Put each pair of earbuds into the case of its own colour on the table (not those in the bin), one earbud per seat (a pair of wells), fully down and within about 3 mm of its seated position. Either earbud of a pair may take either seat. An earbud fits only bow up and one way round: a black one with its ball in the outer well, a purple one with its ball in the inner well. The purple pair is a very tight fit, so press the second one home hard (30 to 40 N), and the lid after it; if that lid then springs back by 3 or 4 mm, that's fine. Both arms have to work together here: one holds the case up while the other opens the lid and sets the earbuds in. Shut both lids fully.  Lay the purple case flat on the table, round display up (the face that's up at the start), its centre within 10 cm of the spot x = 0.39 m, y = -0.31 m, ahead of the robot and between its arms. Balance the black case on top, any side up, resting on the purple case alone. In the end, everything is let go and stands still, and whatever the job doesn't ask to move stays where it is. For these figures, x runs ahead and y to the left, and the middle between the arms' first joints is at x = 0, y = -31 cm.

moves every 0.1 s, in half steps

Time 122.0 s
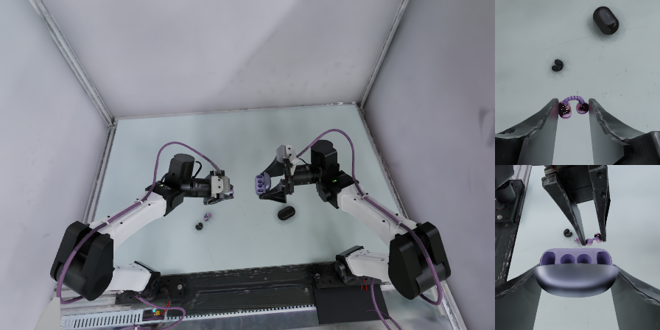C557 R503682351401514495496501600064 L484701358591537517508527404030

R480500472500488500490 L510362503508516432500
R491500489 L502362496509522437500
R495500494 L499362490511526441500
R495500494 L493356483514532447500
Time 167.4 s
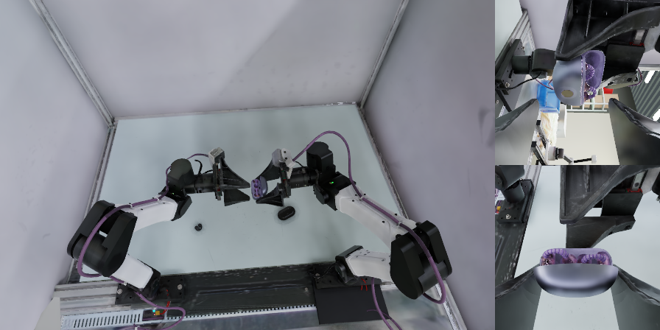C557 R501682348401514492492500600064 L497683349599503511502400503070

L500518480
L505512484
L509512487
L507516487
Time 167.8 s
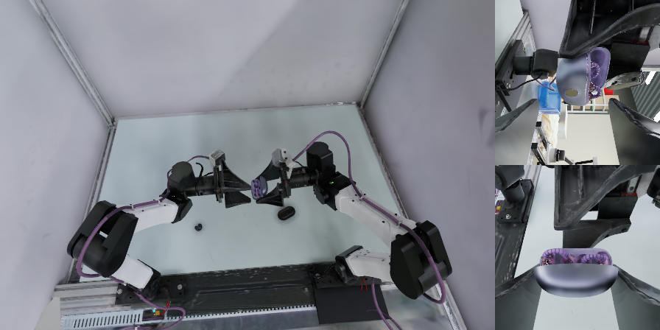C557 R501682348401514492492500600064 L498683348599502512502400502070

L509520489
L511524491
L509522491
L507520491
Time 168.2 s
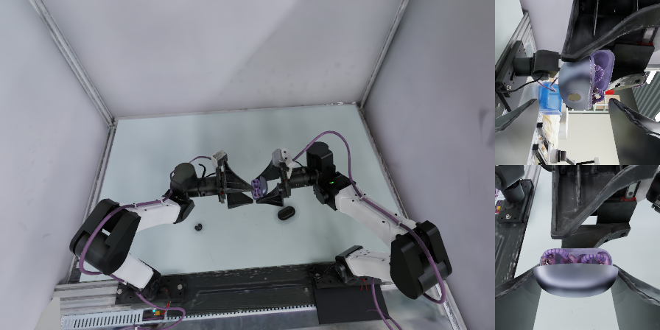C557 R501682348401514492492501600064 L499684348599502512502400501070

L503516492
L501514492
L501516492
L499516492
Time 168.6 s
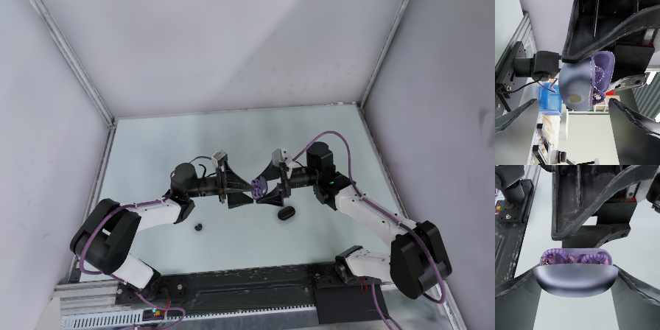C557 R501682348401514492492501600064 L500684348599502512502400501070

L499514492
L498512494
L500508496
L500504498
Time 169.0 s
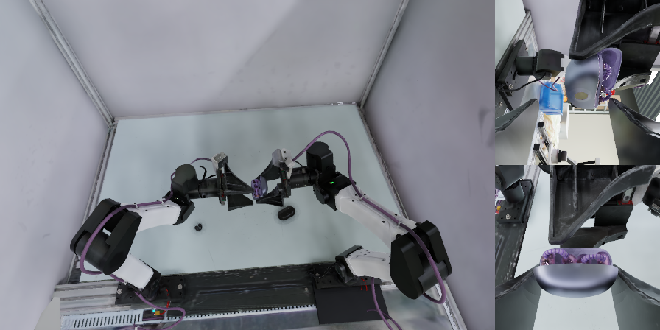C557 R501682348401514492492501600064 L499685347599503512503400502070

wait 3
L502500500
L504500500
L506500500
L508500501
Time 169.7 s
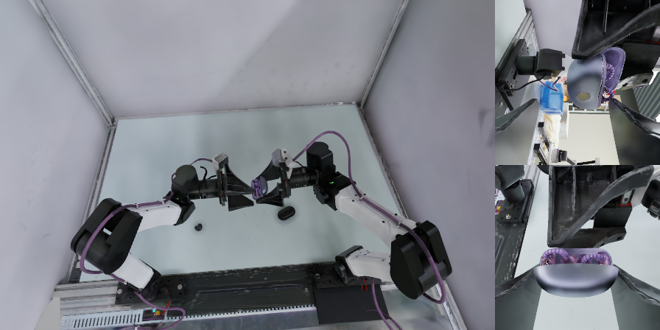C557 R501682348401514492492501600064 L500686346599503512503400502070

L508500503
L510498503
L508496505
L506492504
